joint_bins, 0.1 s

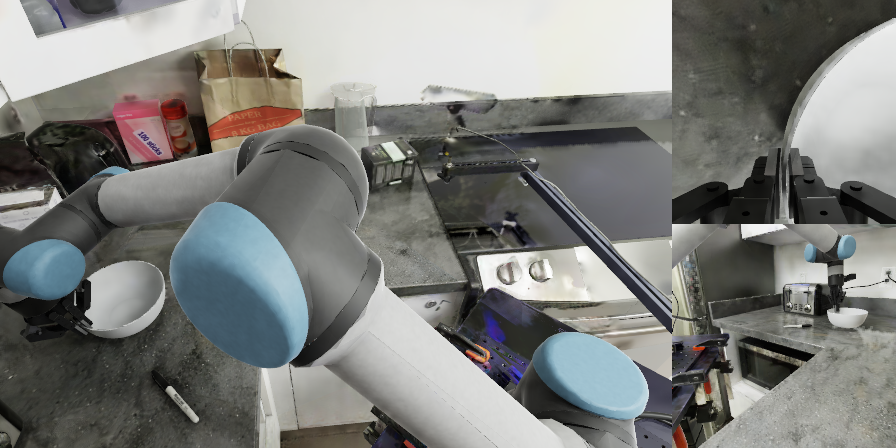R joints -162 -39 62 -111 -101 11, 714 327 73, 2 -20 -98, 13 -97 20, 4. Camera 77 386 723, 46 -58 -67, -78 -62 0

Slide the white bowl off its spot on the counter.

129 131 123 131 128 129 0
